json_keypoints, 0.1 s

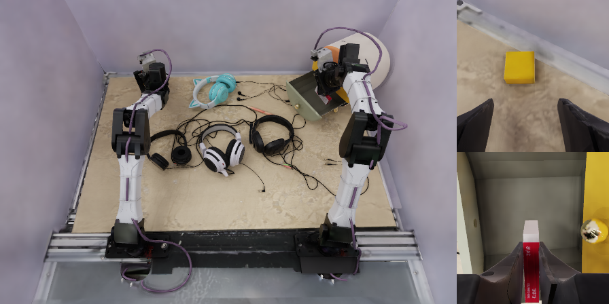R 558 -348 127, 59 20 -78, 49 -86 14, 14. L 673 345 55, 80 50 -33, 52 -85 -3, 66. Camera -161 15 954, 48 0 -88, -1 -100 0
{"right": {"points": [486.3, -372.6, 220.1, 549.4, -333.5, 124.3, 565.8, -362.6, 129.1]}, "left": {"points": [577.3, 285.5, 94.3, 695.7, 308.9, 53.6, 651.1, 381.8, 55.8]}}

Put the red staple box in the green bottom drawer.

{"right": {"points": [494.1, -368.1, 226.1, 564.0, -336.5, 133.3, 574.1, -353.8, 137.3]}, "left": {"points": [582.0, 290.5, 92.7, 701.5, 313.4, 54.6, 657.0, 386.8, 56.1]}}
